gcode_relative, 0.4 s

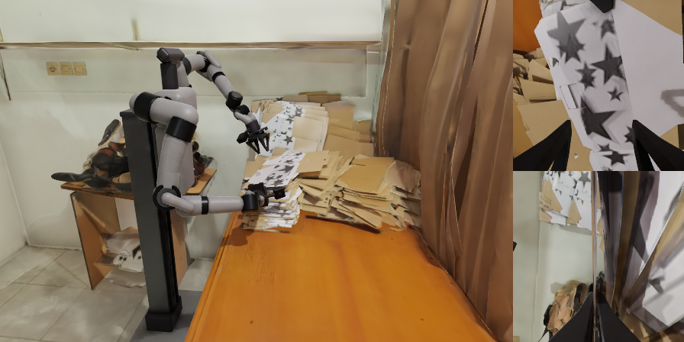R 319 67 142, 5 100 2, 22 0 -98, 3. L 320 162 280, 39 -10 -91, -77 50 -39, 50. Camera 406 -1202 681, -8 94 -34, 100 8 0

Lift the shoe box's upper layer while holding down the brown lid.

T1 G91 G1 X-1.3 Y-1.3 Z4.8 A0.0 B0.1 C0.0 S0.0
T2 G91 G1 X0.0 Y0.0 Z0.0 A0.0 B0.0 C0.0 S50.1
